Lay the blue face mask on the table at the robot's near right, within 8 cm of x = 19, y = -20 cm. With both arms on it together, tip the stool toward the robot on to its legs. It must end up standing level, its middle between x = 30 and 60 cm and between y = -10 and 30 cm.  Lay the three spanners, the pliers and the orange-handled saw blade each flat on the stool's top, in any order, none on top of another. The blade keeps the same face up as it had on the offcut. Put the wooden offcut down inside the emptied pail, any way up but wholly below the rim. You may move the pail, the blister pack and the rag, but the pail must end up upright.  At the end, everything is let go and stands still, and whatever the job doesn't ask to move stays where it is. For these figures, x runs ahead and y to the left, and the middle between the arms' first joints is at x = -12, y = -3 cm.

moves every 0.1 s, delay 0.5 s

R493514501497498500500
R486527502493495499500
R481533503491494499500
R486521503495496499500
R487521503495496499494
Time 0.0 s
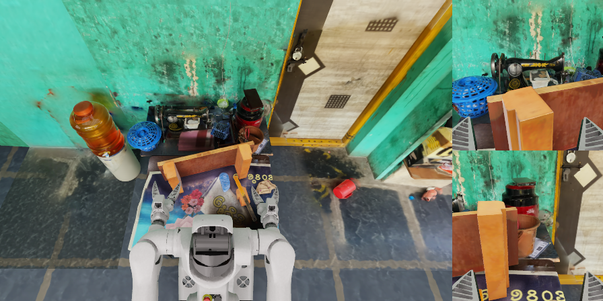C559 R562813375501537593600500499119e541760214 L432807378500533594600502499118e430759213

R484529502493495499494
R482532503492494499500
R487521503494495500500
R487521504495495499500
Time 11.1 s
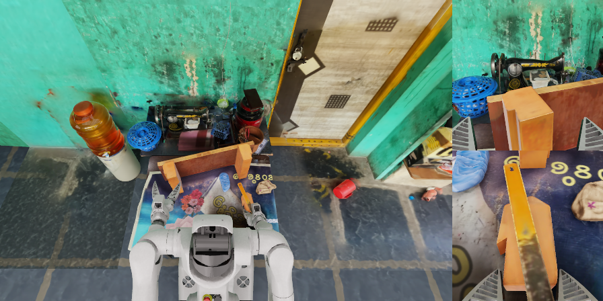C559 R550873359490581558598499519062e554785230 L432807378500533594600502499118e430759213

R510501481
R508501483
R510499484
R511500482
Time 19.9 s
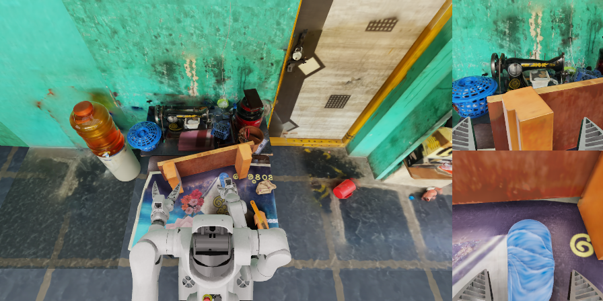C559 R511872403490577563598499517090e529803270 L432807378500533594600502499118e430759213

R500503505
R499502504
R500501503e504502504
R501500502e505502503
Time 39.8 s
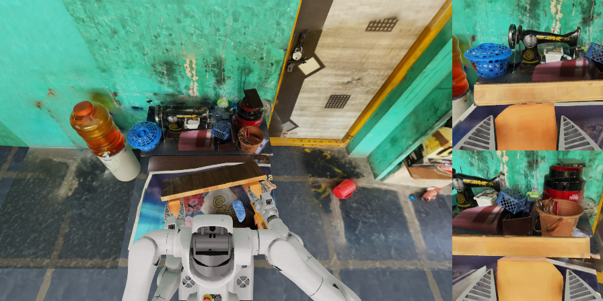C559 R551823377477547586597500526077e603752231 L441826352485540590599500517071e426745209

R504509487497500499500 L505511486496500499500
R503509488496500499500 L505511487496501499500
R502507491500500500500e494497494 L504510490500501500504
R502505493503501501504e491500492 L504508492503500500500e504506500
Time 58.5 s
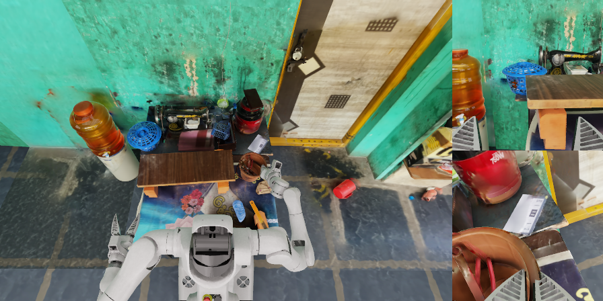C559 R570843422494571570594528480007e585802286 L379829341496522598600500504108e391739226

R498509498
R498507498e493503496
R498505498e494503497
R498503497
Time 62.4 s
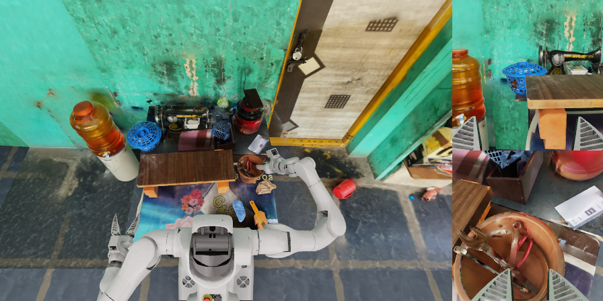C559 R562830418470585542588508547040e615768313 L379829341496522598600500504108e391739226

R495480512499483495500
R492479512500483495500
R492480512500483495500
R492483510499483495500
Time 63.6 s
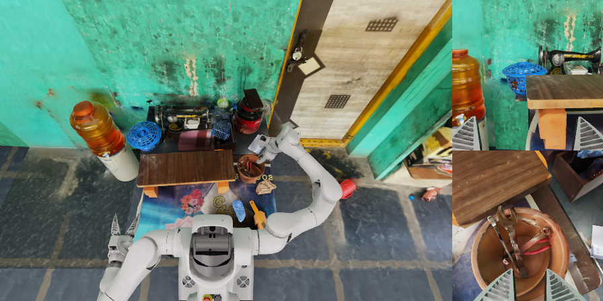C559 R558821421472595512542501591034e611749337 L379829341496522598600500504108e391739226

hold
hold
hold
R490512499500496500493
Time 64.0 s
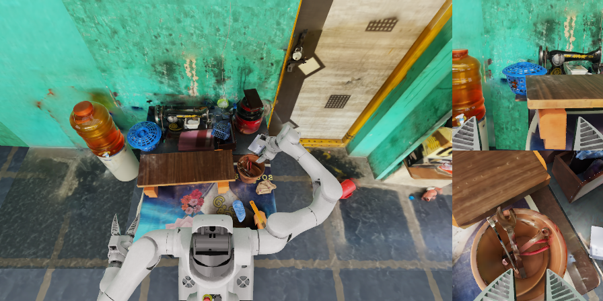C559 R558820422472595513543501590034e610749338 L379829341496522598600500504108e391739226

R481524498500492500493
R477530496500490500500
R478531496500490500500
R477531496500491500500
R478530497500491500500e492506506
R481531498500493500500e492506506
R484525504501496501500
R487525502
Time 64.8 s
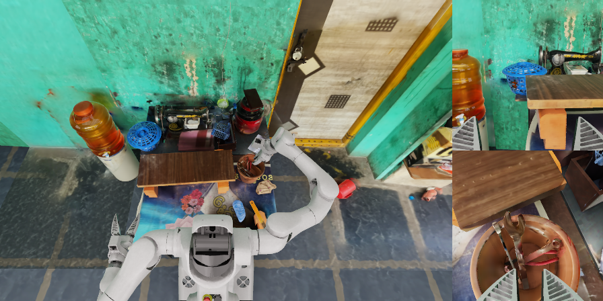C559 R550830422470595509531500595027e608752340 L379829341496522598600500504108e391739226

R491526498
R493520499
R495517499
R497510499
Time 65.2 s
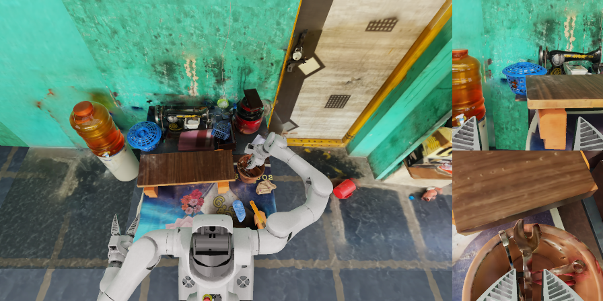C559 R543841422469595507522500598027e605755341 L379829341496522598600500504108e391739226

R499505498
R500503498500500499473
R500503498500500499473
R500502498500500500488
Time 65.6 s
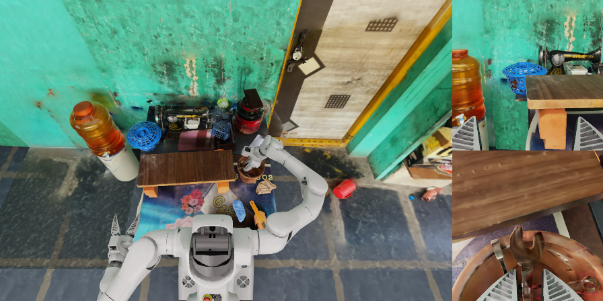C559 R540849422468595507522500598027e603758342 L379829341496522598600500504108e391739226

R500502499499500500488
R500502499499500500488
R500493498
R501484498
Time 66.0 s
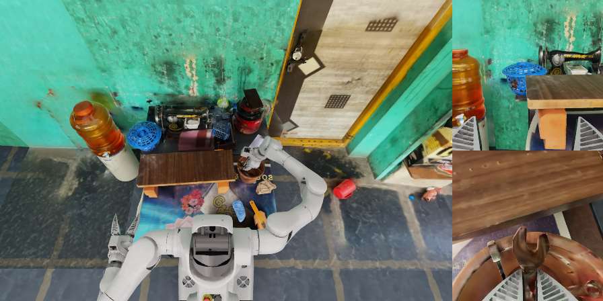C559 R539850422468595507522500598013e602759343 L379829341496522598600500504108e391739226

R500469500
R499459502
R497452504
R497451504
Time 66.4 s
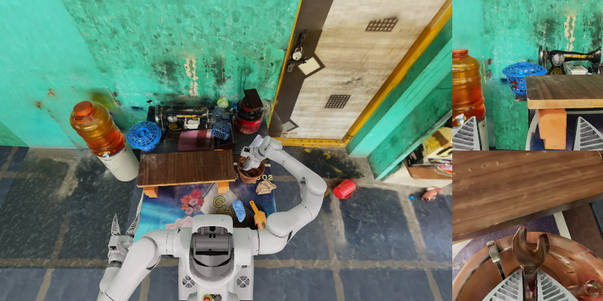C559 R539850422468595506522501598013e602758343 L379829341496522598600500504108e391739226

R497451504
R498451504
R497450504e503469507
R497450504e502466507
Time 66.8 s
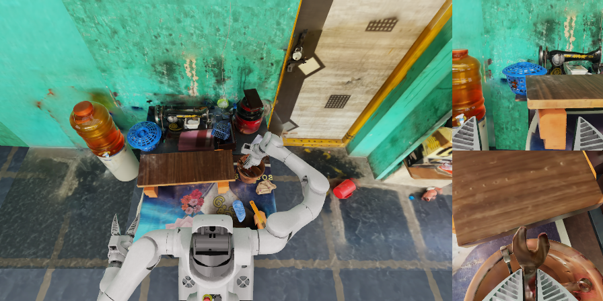C559 R539838421469595505521502598013e603754344 L379829341496522598600500504108e391739226

R500466506
R500486504
hold
hold
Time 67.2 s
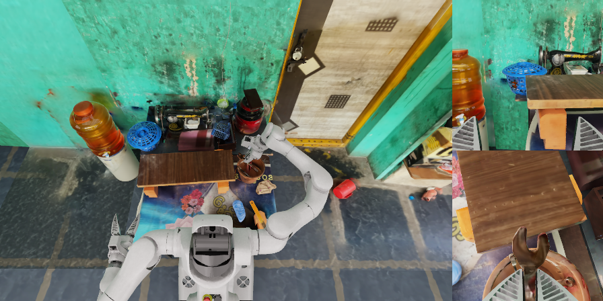C559 R538821421468595505521502598013e603746347 L379829341496522598600500504108e391739226

hold
hold
hold
hold
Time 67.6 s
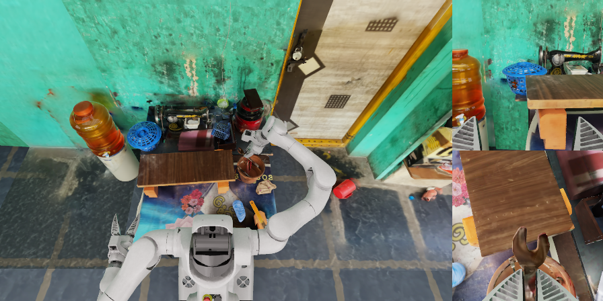C559 R537810423468595507522500598013e604739348 L379829341496522598600500504108e391739226

hold
R494503499503493496490
R488507498505486492490
R482507499506483490490
R481506500506482490490e488483512
R481505500506482491490e489479512
R480499505508482491490
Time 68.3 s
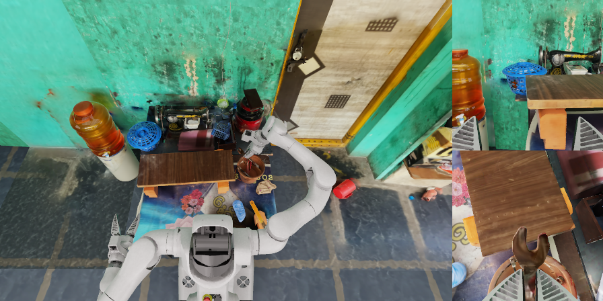C559 R537811422470595506519499598013e603738349 L379829341496522598600500504108e391739226

R480501504508482491490
R481505501506482491490
R482506500506483491490e484481512
R481506500506483491490e482478512
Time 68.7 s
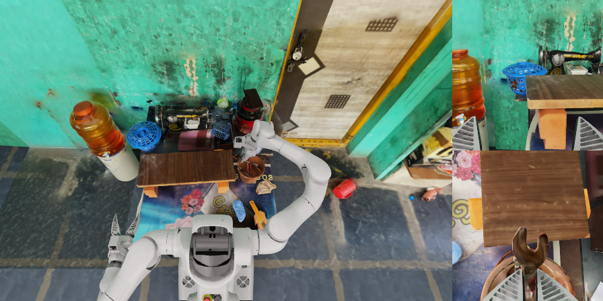C559 R532816420482598506498493600013e600736352 L379829341496522598600500504108e391739226

R479500503507482491490
R479503503507482490490
R480506500507482490490
R480506499506482491490e478482510
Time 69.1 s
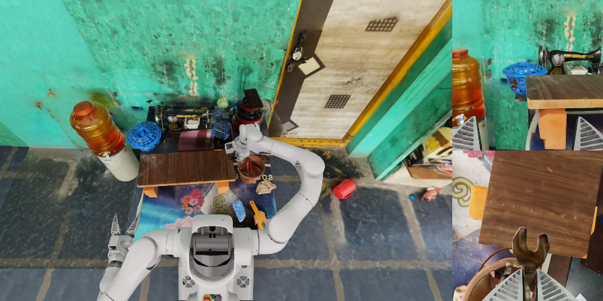C559 R525820419494599512470487594013e593730357 L379829341496522598600500504108e391739226

R480506499506482491490e476479509
R479503502507482491490
R479504501506482491490
R480507500506482490490
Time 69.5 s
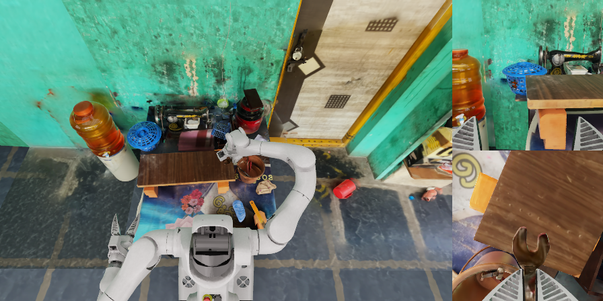C559 R519821420503598519449485585013e587724361 L379829341496522598600500504108e391739226

R480507499506482490490e470486506
R479507498505482490490e469485505
R478506500506482491490
R479508500506482491490
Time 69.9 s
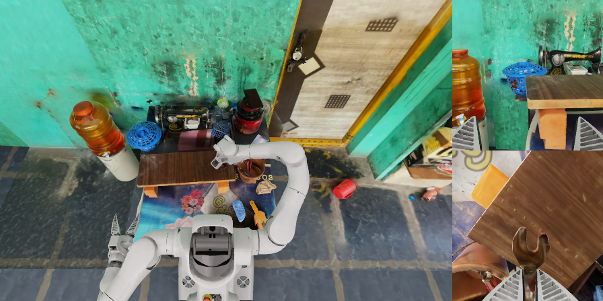C559 R512825419511595530427488567013e576718365 L379829341496522598600500504108e391739226

R485515498504487494490
R490518499502493497490
R494518499501497499490e487505502
R495513501501498499490e489502501
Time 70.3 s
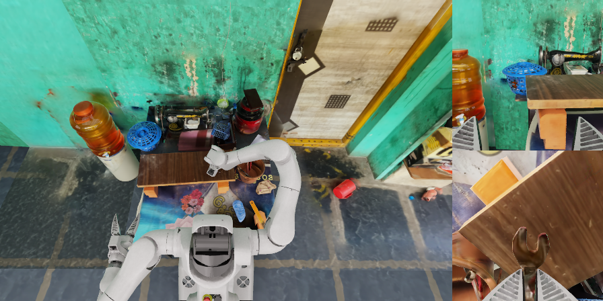C559 R506828419516590541412495547013e566715367 L379829341496522598600500504108e391739226

R496509501
R497508502
R498509501
R497507501
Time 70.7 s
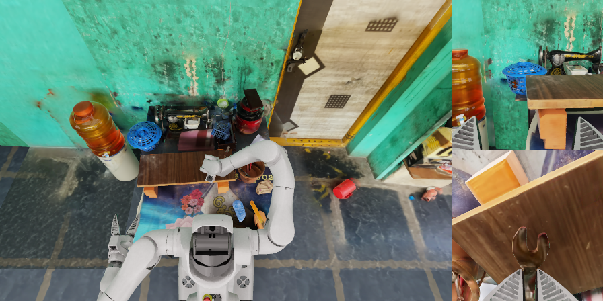C559 R503834418517587546407499536013e559716368 L379829341496522598600500504108e391739226

R497506501
R498506502
R498506502
R497505502
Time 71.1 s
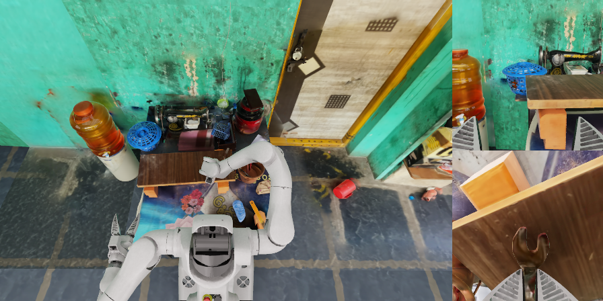C559 R502838418517587546406500535013e556717369 L379829341496522598600500504108e391739226

R497503502
R498502502
R498501502
R498500502
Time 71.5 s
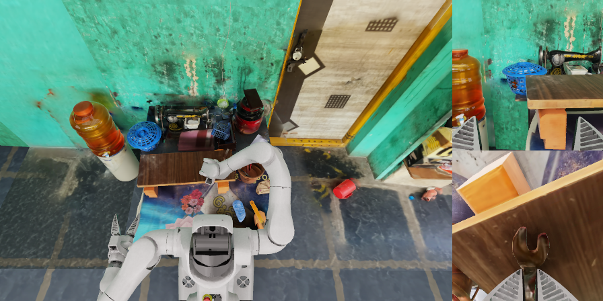C559 R502840418517587546406500535013e556719369 L379829341496522598600500504108e391739226

R498500502
R498500502
R498501501
hold
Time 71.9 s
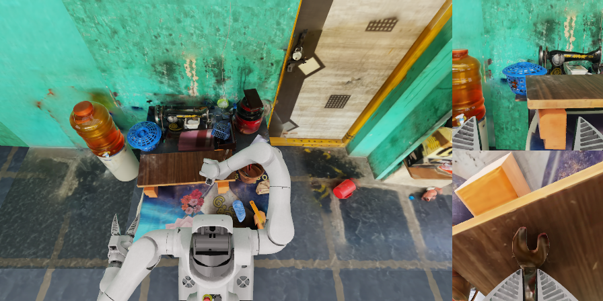C559 R502841418517587546406500535013e556720369 L379829341496522598600500504108e391739226

R499500500500500501518
R500500500500500501518
R500500500500500500515
hold
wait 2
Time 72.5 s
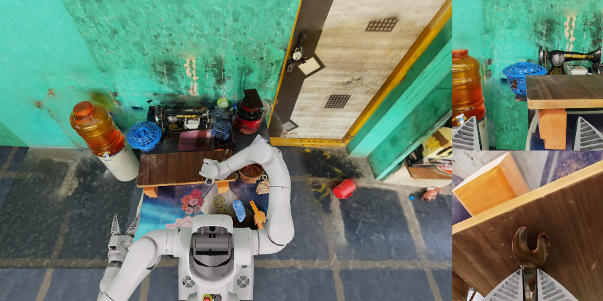C559 R501841419517587547406499535014e556720369 L379829341496522598600500504108e391739226

hold
R503477499499501501500
R505454499498502502500
R514461501497508506500
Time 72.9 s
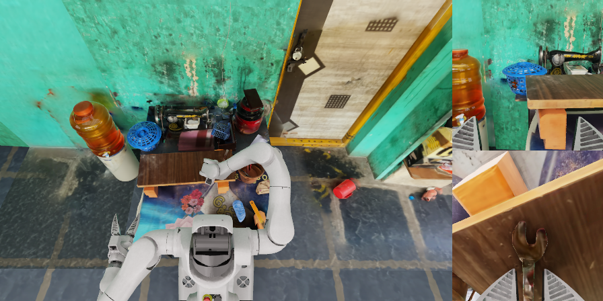C559 R501841419516587547406499535028e558718369 L379829341496522598600500504108e391739226

R524481501495513509500
R528494499493515511500
R527496499493514512500
R527497498493514512500
R526497498493515512500
R526497498493515512500
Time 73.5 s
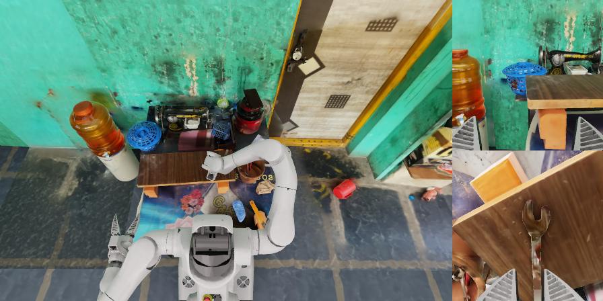C559 R508829418515590540411495544028e567713366 L379829341496522598600500504108e391739226

R526497498493515512500
R526497499493515512500
R526497500493515512500
R526497500494515512500
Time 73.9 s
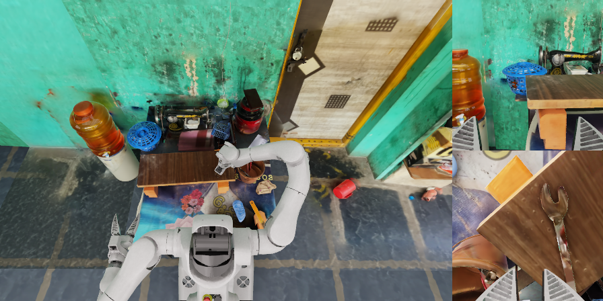C559 R519829417508596528423488563028e583714361 L379829341496522598600500504108e391739226

R526497500494515512500
R526498499493515512500
R527498499493515511500e523518477
R527498499493515511500e520518477
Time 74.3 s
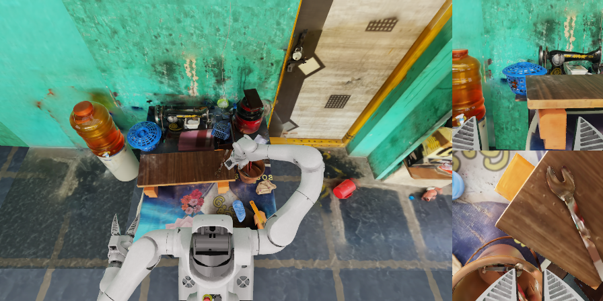C559 R529828416499598519438485577028e596717355 L379829341496522598600500504108e391739226

R528501496492515512500
R528499498493515512500
R528498499493515511500
R525498499494514510500
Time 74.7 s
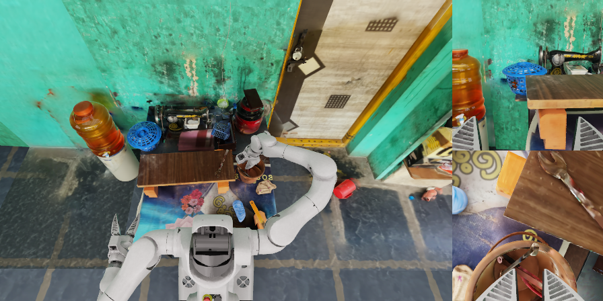C559 R541827416485598510461484591028e608723344 L379829341496522598600500504108e391739226

R521498500495512509500
R516498500496509508500
R509498501498505504500
R507498501498504503500
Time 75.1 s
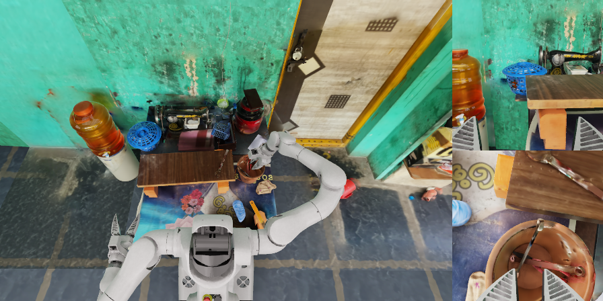C559 R553827414471596504483491598028e614728336 L379829341496522598600500504108e391739226

R506497500498505504500
R507498501498505504500
R505498500499504504500
R504498501499503503500
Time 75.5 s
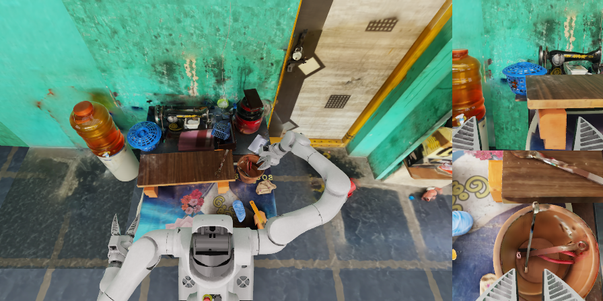C559 R559827414463593503496495600028e617731332 L379829341496522598600500504108e391739226

R504498501499503503500e501495499
R504498501499502503500e500494499
R504494505501502502500
R502495504500502502500
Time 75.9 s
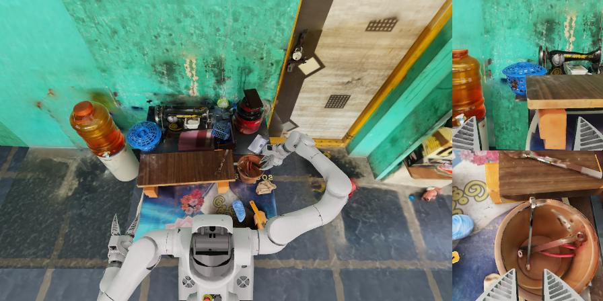C559 R563827413459591503503498600028e617732330 L379829341496522598600500504108e391739226

R500498501
hold
R498499500
R498499500
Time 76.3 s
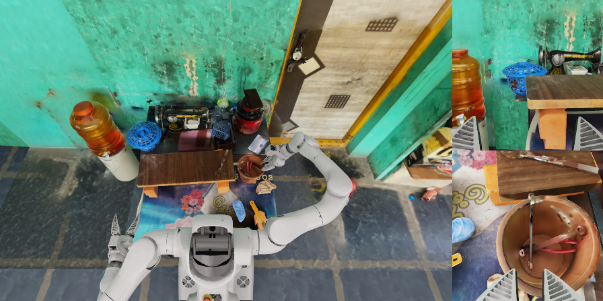C559 R565827413456590503506500600028e618731329 L379829341496522598600500504108e391739226

R498499500
hold
hold
hold
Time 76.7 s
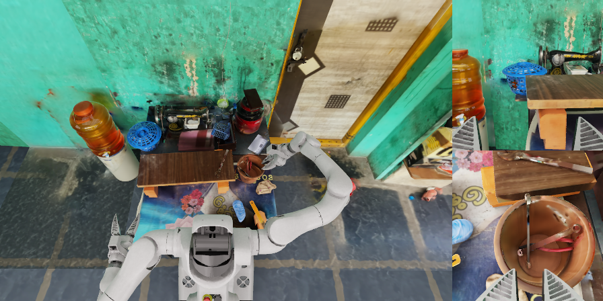C559 R565826414455589503508501600028e618731329 L379829341496522598600500504108e391739226

R487509501
R476518502
R471523501
R471523500500499501500
R470523501
R472522501
R475524500
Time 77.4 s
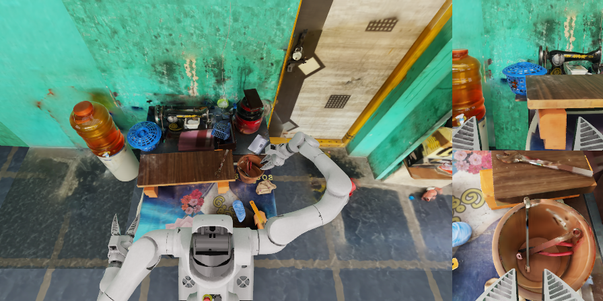C559 R562828414455589503508500600028e617731331 L379829341496522598600500504108e391739226

R479526500
R484524501
R488522501e494515506
R491517501e495514503
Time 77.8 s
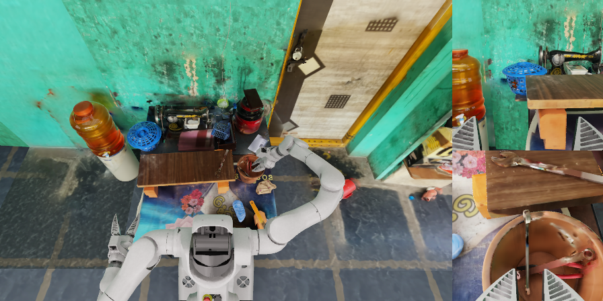C559 R549839415454589503507500600028e614734336 L379829341496522598600500504108e391739226

R496518498
R499510501
R500503502
R500499503501501500471
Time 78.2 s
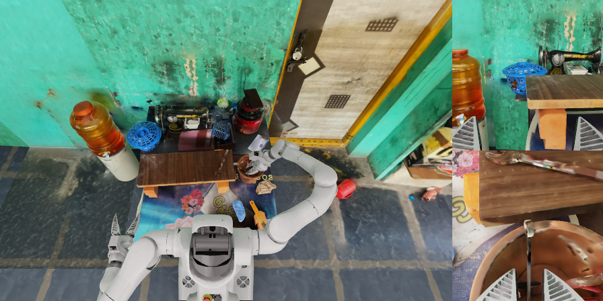C559 R543847415453588503507500600028e611737340 L379829341496522598600500504108e391739226

R500499503501500500471
R500499502500500500491
R500499502
hold
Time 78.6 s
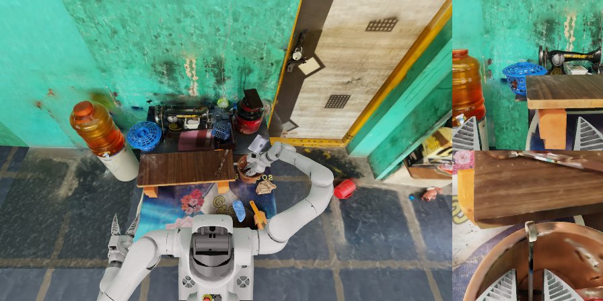C559 R541852414454589502507501600028e610741341 L379829341496522598600500504108e391739226

hold
R500491500
R500482500
R500469502
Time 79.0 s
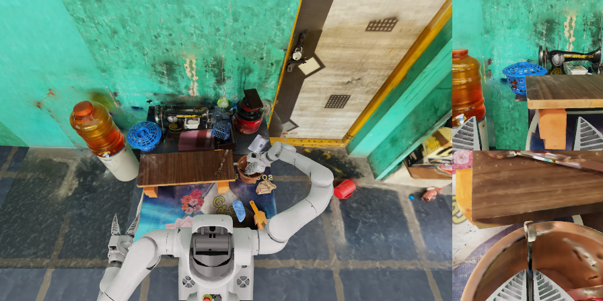C559 R541852415454589502507501600004e610741341 L379829341496522598600500504108e391739226

R499460503
R498455504
R498454504
R498453503e505489494
R497453503e505491494
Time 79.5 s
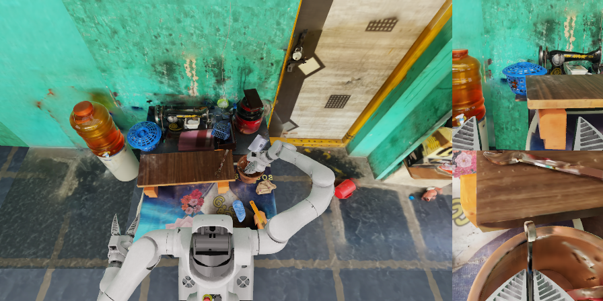C559 R541848414454589502507501600004e610739340 L379829341496522598600500504108e391739226

R500459500
R500458501
R500472502
R500489502
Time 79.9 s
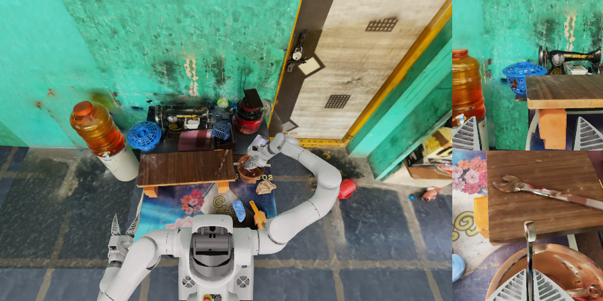C559 R539827416453588502507501600004e612732339 L379829341496522598600500504108e391739226

R500498500
hold
hold
hold
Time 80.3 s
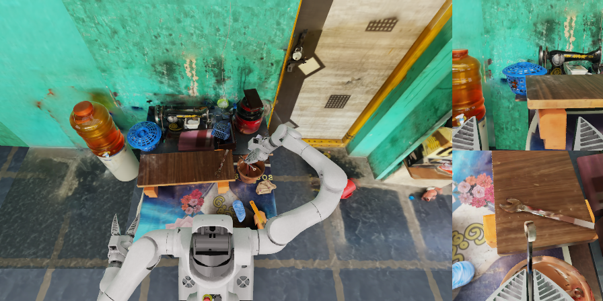C559 R539813416454589502507501600004e613729338 L379829341496522598600500504108e391739226

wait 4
R489500500507496499496
R479500501514492497496
R475499501516490496496
R475500500516490496496
R475501500516490496496
R475501500516490496496
R475503500516490496496
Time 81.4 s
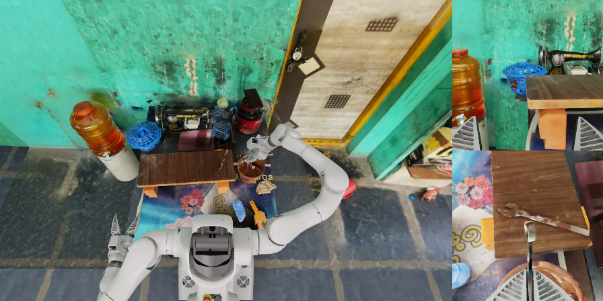C559 R534812416455589509501491600004e614728336 L379829341496522598600500504108e391739226

R475504500516490496496
R475506499516489496496
R474509498516489495496
R472511498515490496496e496513506
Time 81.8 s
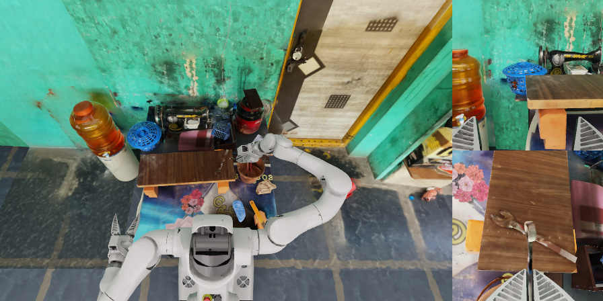C559 R525812417457588521488471595004e615728334 L379829341496522598600500504108e391739226

R472512497515490496496e495515507
R472517496515490496496
R472518495515489496496
R472517496515489496496
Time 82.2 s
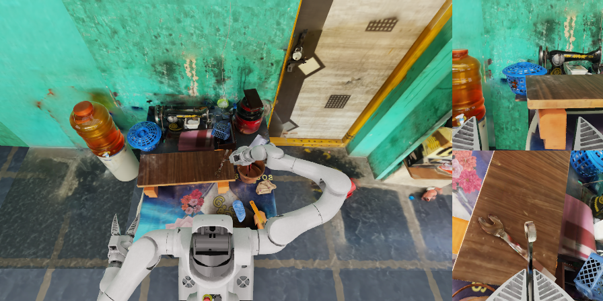C559 R514813418459583538471448580004e615729335 L379829341496522598600500504108e391739226

R471517496515489496496
R471518496515489496496
R471518496515489496496
R471519496515490496496
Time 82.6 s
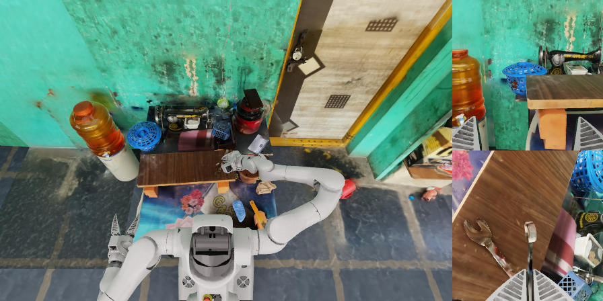C559 R503818419457575551457433561004e613734338 L379829341496522598600500504108e391739226

R473520497514490496496e481521516
R482515496508493497496e488516508
R493519496503497499496
R497520498
